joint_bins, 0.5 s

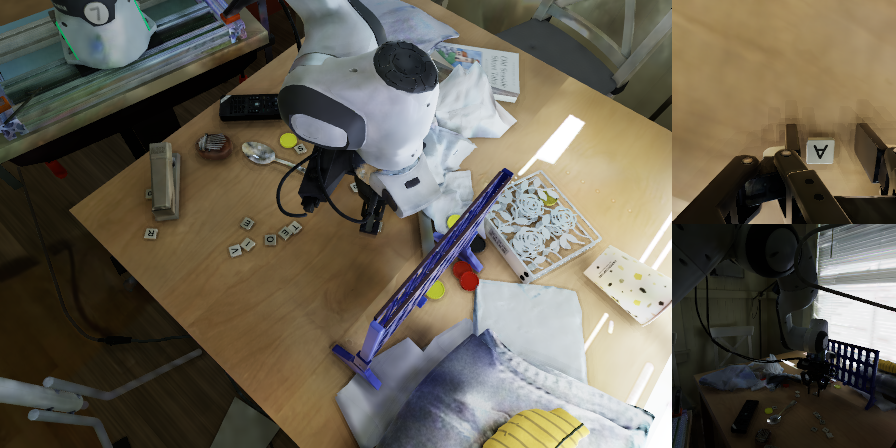R joints -6 45 24 -104 -30 143 -4, 600 195 16, -2 -1 -100, -65 76 1, 42. Camera 844 -68 676, -37 28 -89, 58 81 2

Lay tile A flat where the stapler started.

129 128 127 128 129 129 127 123
